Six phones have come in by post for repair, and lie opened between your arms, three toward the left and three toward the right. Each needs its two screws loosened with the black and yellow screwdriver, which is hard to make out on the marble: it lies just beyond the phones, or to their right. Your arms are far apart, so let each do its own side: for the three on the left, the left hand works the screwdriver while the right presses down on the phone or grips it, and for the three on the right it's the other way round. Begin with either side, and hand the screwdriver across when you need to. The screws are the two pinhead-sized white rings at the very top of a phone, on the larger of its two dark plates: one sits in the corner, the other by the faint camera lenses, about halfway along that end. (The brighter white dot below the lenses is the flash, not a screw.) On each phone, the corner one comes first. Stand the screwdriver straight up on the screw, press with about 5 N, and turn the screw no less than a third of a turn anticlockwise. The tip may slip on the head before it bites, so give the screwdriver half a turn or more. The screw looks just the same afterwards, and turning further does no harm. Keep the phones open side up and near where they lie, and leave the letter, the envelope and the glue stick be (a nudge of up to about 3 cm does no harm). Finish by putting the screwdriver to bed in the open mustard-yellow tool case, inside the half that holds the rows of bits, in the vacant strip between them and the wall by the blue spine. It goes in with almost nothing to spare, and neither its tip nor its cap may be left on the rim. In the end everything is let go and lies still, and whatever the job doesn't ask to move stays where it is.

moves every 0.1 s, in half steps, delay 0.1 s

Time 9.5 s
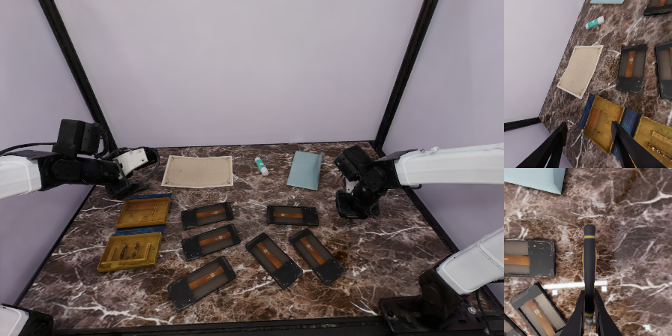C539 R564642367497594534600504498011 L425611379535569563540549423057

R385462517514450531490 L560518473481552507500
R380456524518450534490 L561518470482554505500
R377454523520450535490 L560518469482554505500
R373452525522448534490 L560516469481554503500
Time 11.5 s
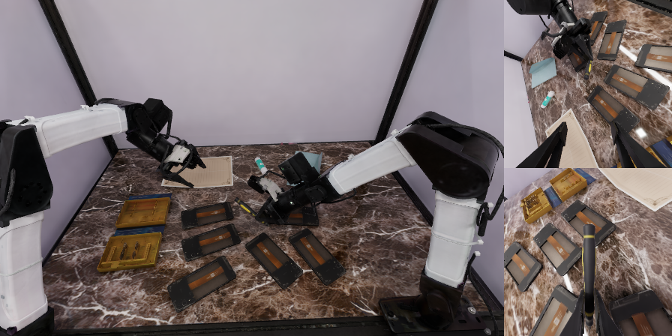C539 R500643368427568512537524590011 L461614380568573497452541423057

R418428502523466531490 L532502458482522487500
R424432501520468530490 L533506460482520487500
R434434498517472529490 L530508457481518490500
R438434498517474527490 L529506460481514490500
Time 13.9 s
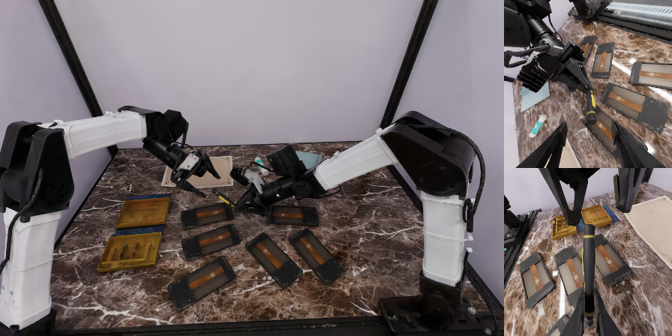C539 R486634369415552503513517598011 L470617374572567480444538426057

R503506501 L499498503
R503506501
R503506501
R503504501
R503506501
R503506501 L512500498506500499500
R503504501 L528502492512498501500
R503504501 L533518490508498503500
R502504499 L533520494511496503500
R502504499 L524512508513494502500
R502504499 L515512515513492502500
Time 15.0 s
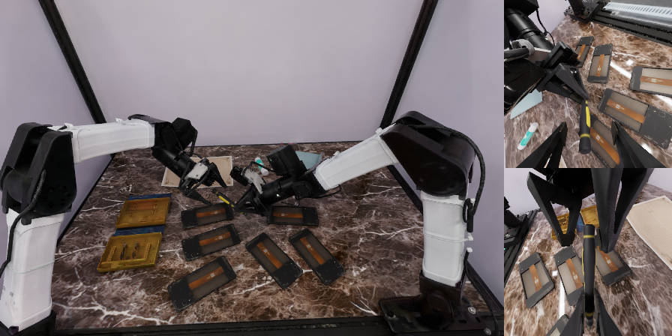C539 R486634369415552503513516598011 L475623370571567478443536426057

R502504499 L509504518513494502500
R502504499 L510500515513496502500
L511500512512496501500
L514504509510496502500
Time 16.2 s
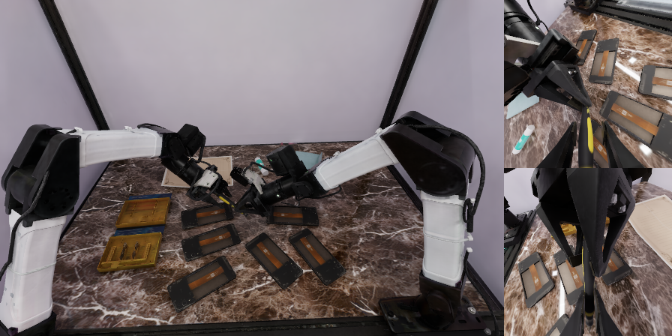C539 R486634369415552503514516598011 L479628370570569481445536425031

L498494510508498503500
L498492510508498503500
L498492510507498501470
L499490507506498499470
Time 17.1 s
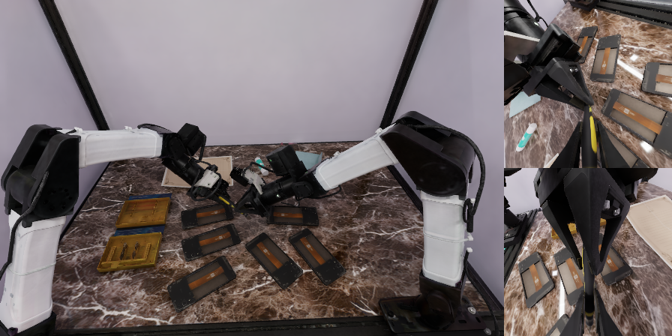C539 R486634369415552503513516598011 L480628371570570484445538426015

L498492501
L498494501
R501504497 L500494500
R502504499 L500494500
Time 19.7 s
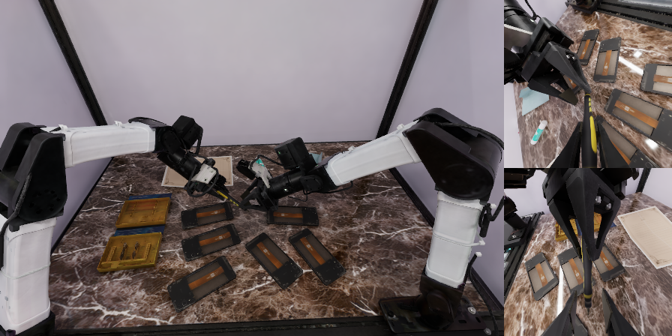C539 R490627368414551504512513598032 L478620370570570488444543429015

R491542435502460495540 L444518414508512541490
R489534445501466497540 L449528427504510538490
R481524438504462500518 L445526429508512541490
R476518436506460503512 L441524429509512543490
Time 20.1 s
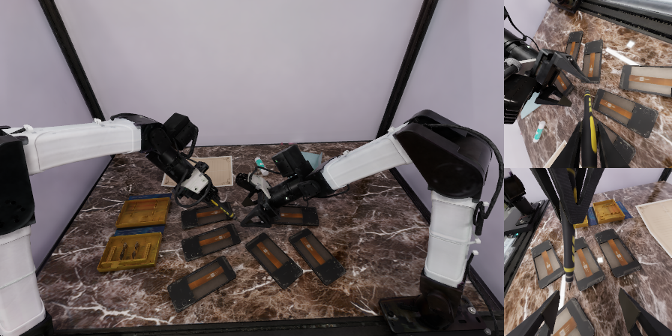C539 R491634362416554493500513599082 L473617359561579489435541435015

R478512444505464504500 L444528436507510539490
R475514443505462504500 L441522429510512540490
R472510442505462506500 L435522428511512544490
R472502451506466508500 L440524437510510540490
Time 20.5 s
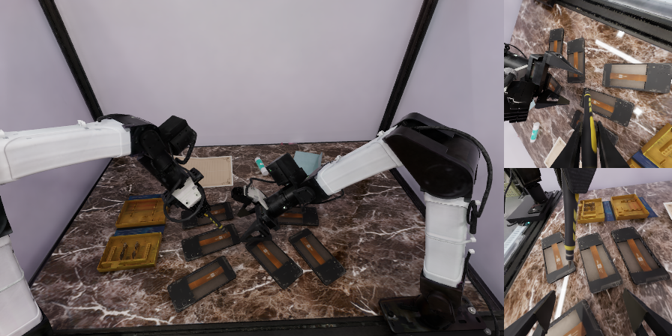C539 R489638355419555482486511598089 L468618350549587490426535442015

R471504445505464509500 L437522431512512541490
R472506442505462509500 L433522431513514543490
R474504450503466510500 L437526440511512539490
R473506444503464510500 L435522437512514541490
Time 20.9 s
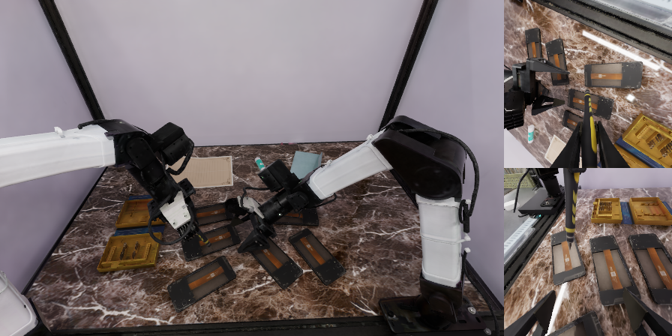C539 R485641348421555473473508596089 L462617340536593494418528450015

R474508441503462510500 L431522437516514544490
R476504449503466510500 L436524446512512541490
R475504448501466511500 L435520444514512540490
R479504450501468511500 L435520453516510539490
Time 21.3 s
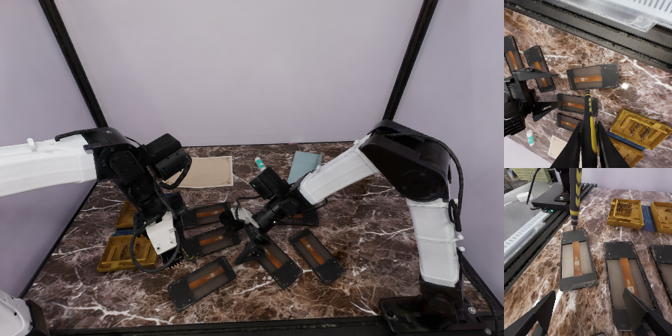C539 R482644341424554464460505591089 L456617330524597499411521460015

R480504452499468512500 L434524451514510540490
R482500457498472510500 L444520462511506535490
R488498468497480508500 L454530481503500532490
R492496480497486506500 L464542496498496530490
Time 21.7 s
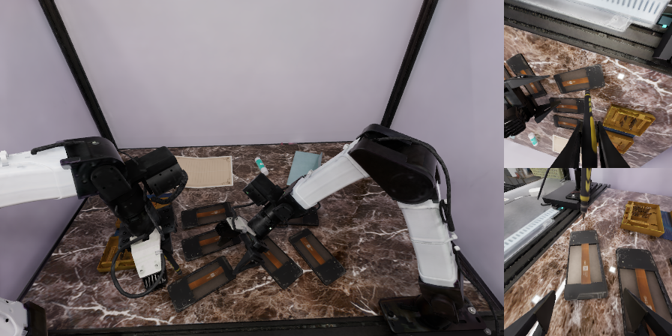C539 R480646337427553457450503587089 L451617323514599504406515468015

R493494483497488506500 L470544500496494527490
R493498486496490505500 L472550499495496525490
R493500486496490505500 L474548498496496522490
R494498488496492505500 L477542499497496520490
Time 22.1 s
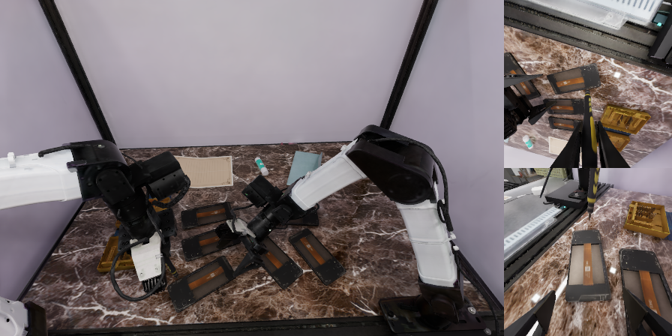C539 R480647336428553455449502586089 L450619323509599503406510468015

R492498489497492506500 L481542503500496518490
R492498489497492506500 L484544504499496516490
R492500489497492506500 L484544504499496516490
R492504489497492506500 L484542504499496516490
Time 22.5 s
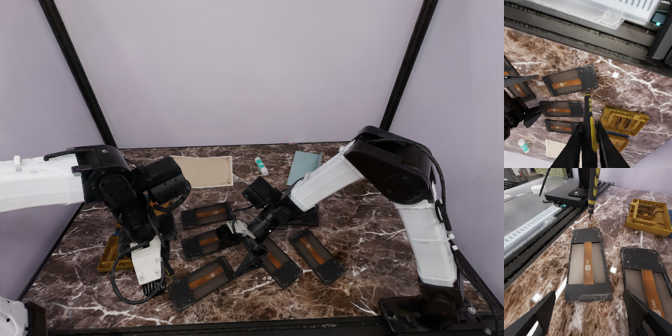C539 R481648336428553455449503586089 L449621322508600503406508468015

R492500489497492506500 L486536503501496515490
R492496489497492506500 L484532504501496515490
R494494488497492506500 L484528504499496516490
R494492488497492508500 L483528502499496516490
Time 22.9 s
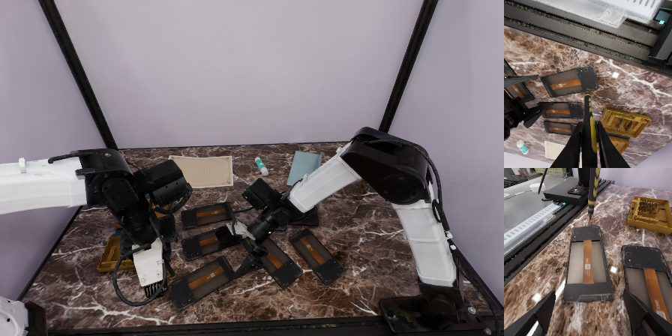C539 R480650336428553455449503586089 L449623322508600503406508467015

R494492488497492508500 L483528502499496516490
R494492488497492506500 L483526502498496514490
R495494487496492505500 L485524501498498514490
R495496491497494504500 L488514499500498509490
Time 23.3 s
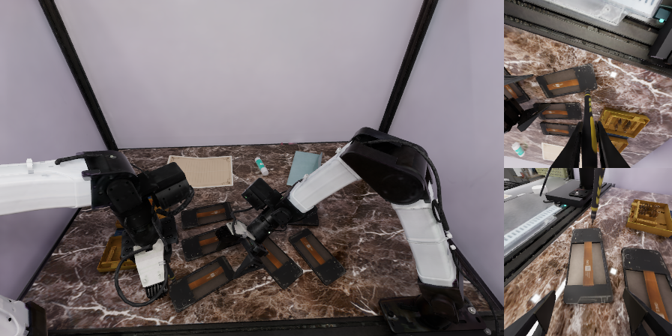C539 R480649336428552454448502585089 L449624323505600503406506467015

R495494494 L493506499
R496494500 L496500497
R496494502
R499498503
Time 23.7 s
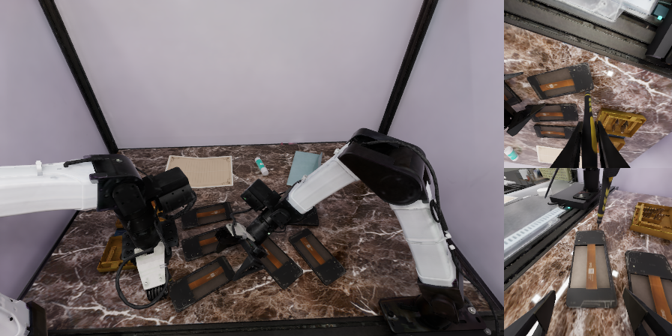C539 R480649334428550452445502584089 L447627323501600503406502466015

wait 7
R500508500 L501498502
R497516499 L497500504
R497524499 L497502506
R497530499 L492504506
R497524499 L494506505
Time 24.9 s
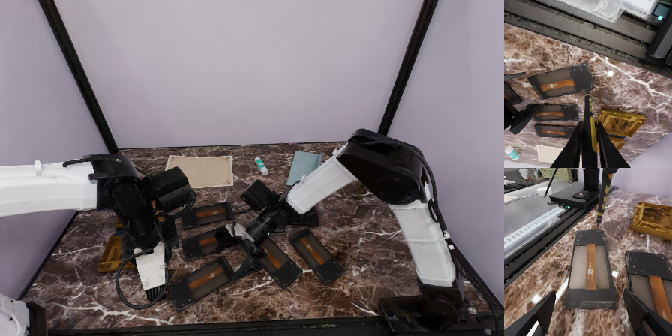C539 R479650334428550451445503584089 L447626323501600503406502466015

R497522499 L490508507
R497520499 L489510510
R497516499 L489510510
R499516498 L489510510
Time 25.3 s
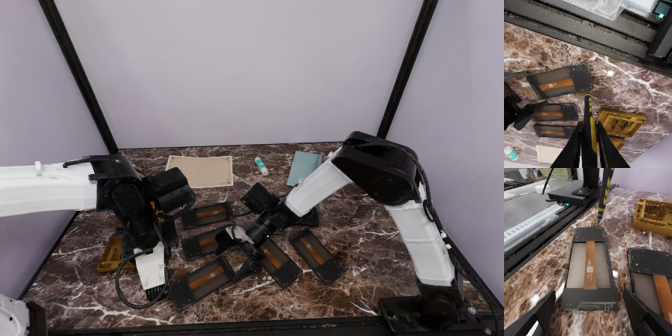C539 R479652334428550451445502583089 L447627323501600503406502466015

R501518497 L489510510
R504518498 L489508508
R504520498 L492506506
R504520498 L494504505
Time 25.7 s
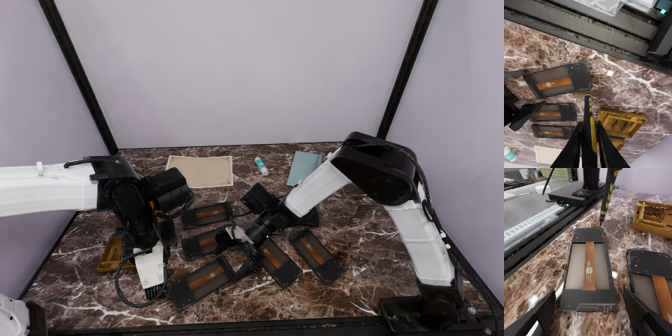C539 R479652334428549451445501583089 L446628324501600503406502466015

R504520498 L496504505
R505520497 L495504503
R505520497499502494500 L493504504
R506520499499502494500 L495502503
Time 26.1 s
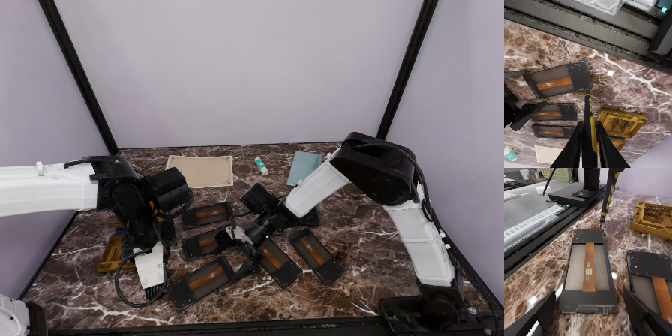C539 R478652334427548451444500583089 L446628324501600503406502466015

R506518499499502494500
R506518499499502494500
R506516499499502494500
R506516499499502494490
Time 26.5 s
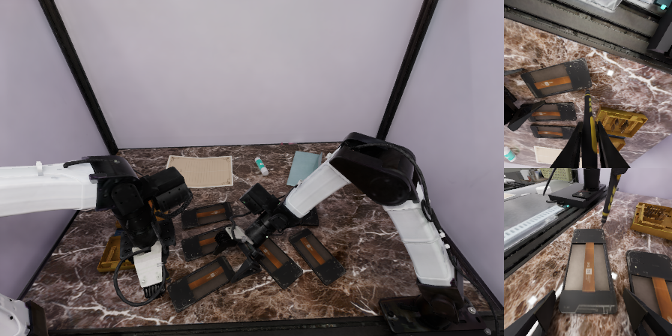C539 R478652334427548451444500583089 L445628325501600503406502466015

R506514499499502494490
R506512499498502492477
R508510498498502492483
R506508499498502492489
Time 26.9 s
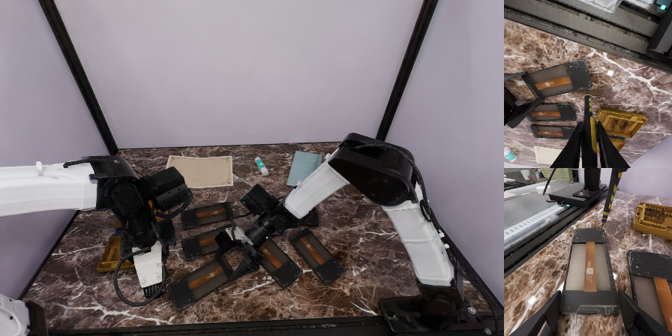C539 R478653334427548451444500583073 L445628325501600503406502466015

R505508502499502494490
R505508502499502494490
R507508501499502494490
R505508502499502494490
R505508502499502494490
R504506503500502496490
R505506502
R504506500
R504504500
R504504500
R504504500
R504504500
R504504500
R504504500
R504504500
R504504500 L501502502
R504504500 L502504504
R504504500 L501506506498500501490
R503504501 L501506506
R504504500 L501508506497500504490
R504504500 L504510503
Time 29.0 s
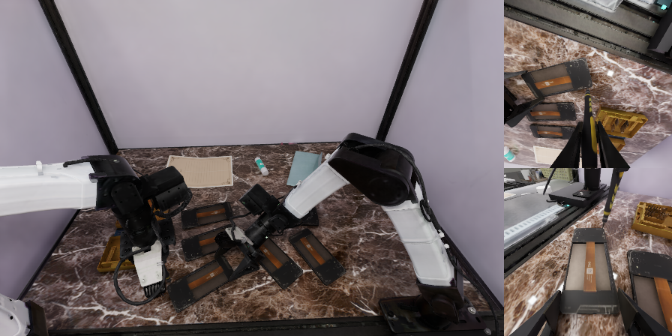C539 R478653334428548451444500583073 L445628325501600503406502465015

R504504500 L504512503496502505490
R502504499 L504512503496502505490
R504504498 L504514503496502505490
R502504499 L504512503496502505490
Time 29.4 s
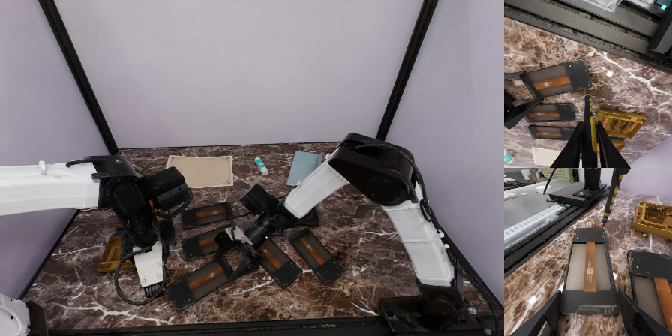C539 R478653334428548451444500583073 L445629325500600502406501465015

R503504501 L504512503
R502504499 L504512503496502505490
R503504501 L504510503
R502504499 L504508503
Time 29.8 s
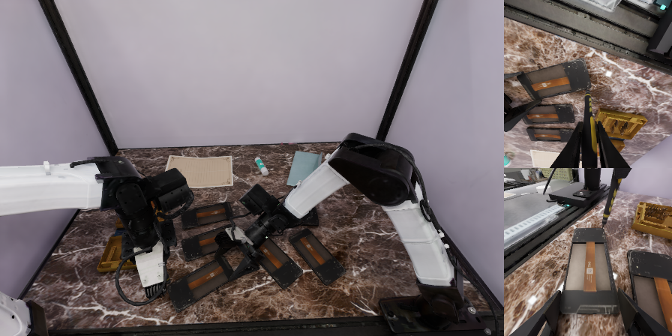C539 R478653334428548451444500583073 L445630325499600501406500465015

R502504499 L506508503
R504504498 L506506503
R502504499 L506506503
R503504501 L506504503
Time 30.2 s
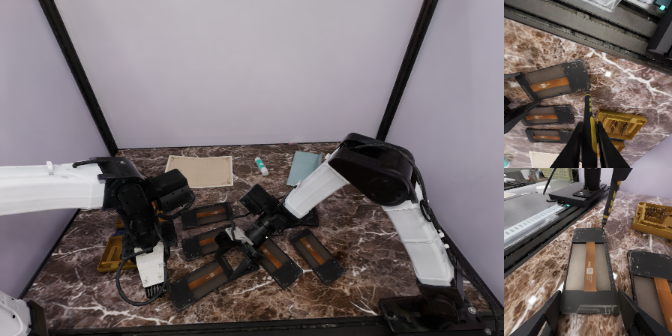C539 R478653334428548451444500583073 L445630325499600501406499465015

R502504499 L504504503
R502504499 L504504503
R502504499 L503504501
R502504499 L503504501
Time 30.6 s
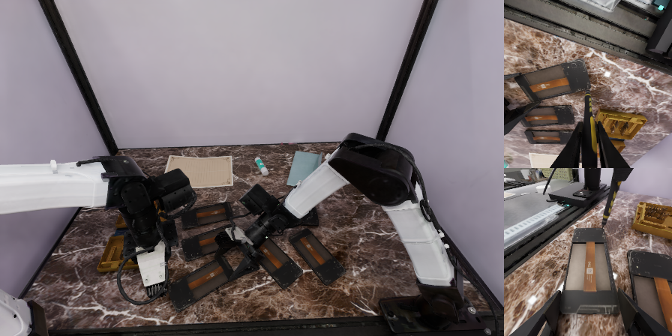C539 R478653334428548451444500583073 L445630325498600500406498466015

R503504501 L503504501
R502504499 L503504501
R502504499 L503504501
R502504499 L503504501
R503504501 L501504502
R503504501 L501504502
R502504499 L503504501
R502504499 L503508501
R502504499 L502510499
R502504499 L502512499
R502504499 L502514499
R502504499 L500514500502452499490
R502504499 L500514500502406499490
R502504499 L499514498502364499490
R502504499 L502514499503340501490
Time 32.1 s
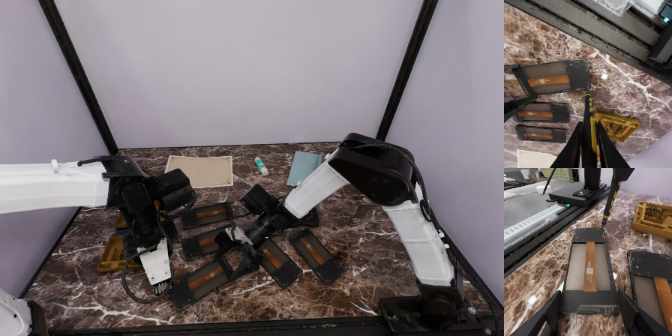C539 R478653334428548451444500583073 L445630325497600499415497448015

R503504501 L504514500504328500490
R503504501 L505514502506322499490
R503504501 L508514503508320498490
R502504499 L510514506509320500490
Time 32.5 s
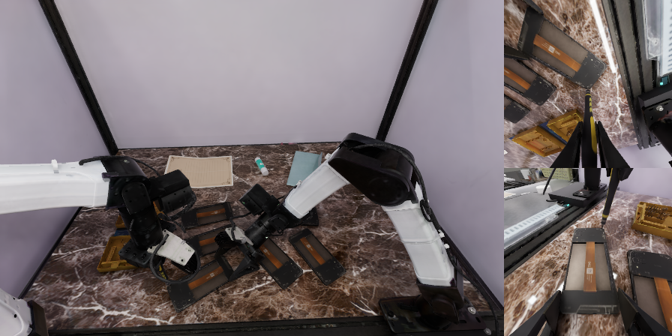C539 R478653334428548451444500583073 L445630323496600496473495404015

R504504498 L512514510512318501490
R504504498 L512514514513316502490
R502504499 L513514516513314502490
R502504499 L512514519515312503490
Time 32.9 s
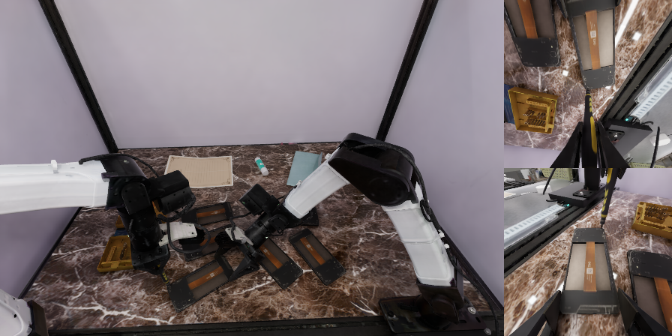C539 R478653334428548451444500583073 L446630322497600492550495414015

R504504498 L509514522516312505490
R502504499 L508514523516310510490
R504504498 L505514527516308510490
R502504499 L503514528515308512490
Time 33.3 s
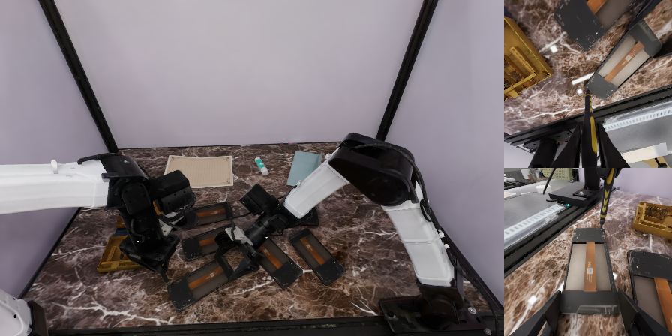C539 R478653334428548451444500583073 L447630322500600491597497475015

R502504499 L499514528516306514490
R503504496 L496514527515304515490
R502504499 L493494526515350512490
R502504499 L491472525516396510490
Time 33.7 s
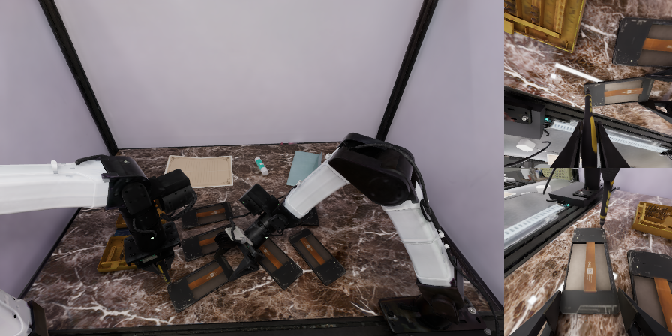C539 R478653334428548451444500583073 L448630324504600492586501552015

R502504499 L487458523514438511490
R502504499 L486446521513468511490
R502504499 L490444503513496504490
R502504499 L489452483514520502490
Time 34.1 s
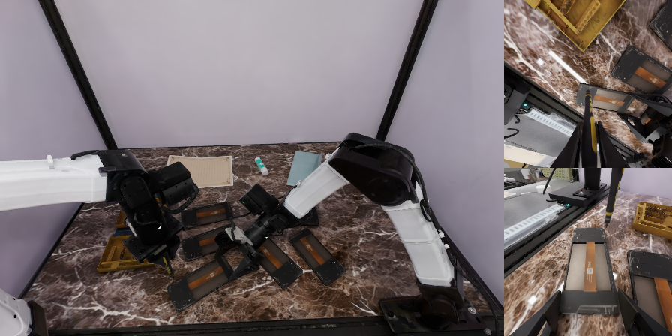C539 R478653334428548451444500583073 L450626327506600497565499576015

R502504499 L488470468514536502490
R502504499 L493474461514548502490
R502504499 L491486462513552502490
R502504499 L492496463512554505490
